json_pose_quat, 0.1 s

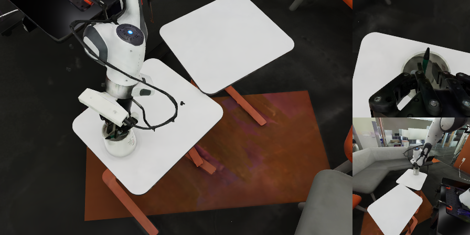R 557 -403 100, 5 -41 -91, -99 -16 1, 23. Camera 1002 -605 1076, -31 33 -89, 74 67 0
{"arm": {"position": [0.557, -0.403, 0.100], "rotation": [0.140, 0.744, -0.635, 0.156], "gripper": 0.023}}

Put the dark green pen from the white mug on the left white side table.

{"arm": {"position": [0.561, -0.408, 0.090], "rotation": [0.138, 0.742, -0.637, 0.157]}}
